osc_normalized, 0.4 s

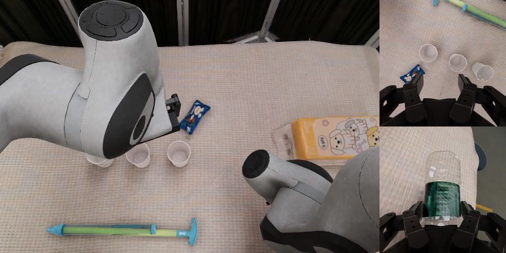R 226 -346 37, -24 -62 -74, -87 -20 45, 61. L 373 83 281, 0 0 -100, -41 91 0, 57. Camera 158 -18 852, 36 3 -93, 7 -100 0

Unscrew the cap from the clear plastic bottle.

[-0.005, 0.004, 0.074, 0.011, 0.007, -0.002, 0.53, -0.001, 0.000, 0.007, 0.000, 0.000, 0.000, -0.23]
